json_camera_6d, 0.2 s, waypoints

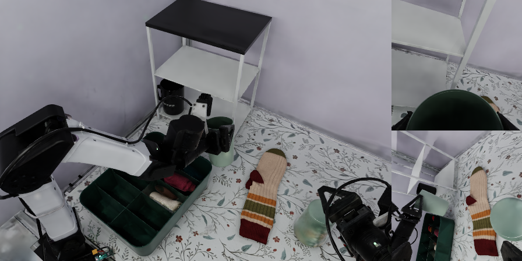R 282 156 597, -22 -38 90, 56 71 44, 94. L 61 -11 796, 56 -40 72, 82 18 -54, 81. Camera 755, 0 -68 -73
{"right": {"position": [0.282, 0.156, 0.597], "rotation": [0.802, -0.595, -0.059, 0.557, 0.707, 0.436], "gripper": 0.094}, "left": {"position": [0.061, -0.011, 0.796], "rotation": [-0.087, -0.896, -0.436, 0.822, 0.183, -0.540], "gripper": 0.081}}

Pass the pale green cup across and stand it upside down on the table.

{"right": {"position": [0.278, 0.143, 0.588], "rotation": [0.931, -0.364, -0.043, 0.317, 0.743, 0.590], "gripper": 0.095}, "left": {"position": [0.103, -0.034, 0.736], "rotation": [-0.379, -0.887, -0.263, 0.680, -0.075, -0.729], "gripper": 0.040}}
